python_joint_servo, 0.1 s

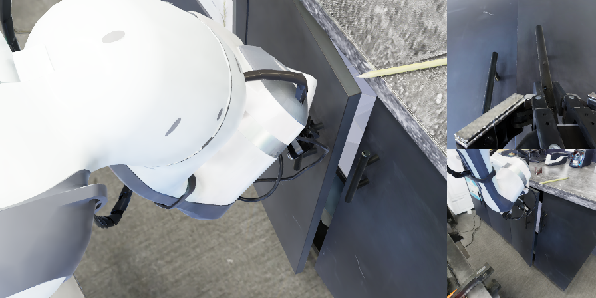R joints -9 66 17 -87 -109 161 106, 712 110 -167, 51 -8 -85, 16 99 1, 13. Camera 374 -264 691, 22 42 -88, 88 -47 0
arm.servo_j([-0.161, 1.150, 0.302, -1.510, -1.894, 2.819, 1.850])
arm.gripper.move(0.013)

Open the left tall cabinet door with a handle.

arm.servo_j([-0.108, 1.045, 0.320, -1.713, -1.914, 2.685, 2.090])
arm.gripper.move(0.000)
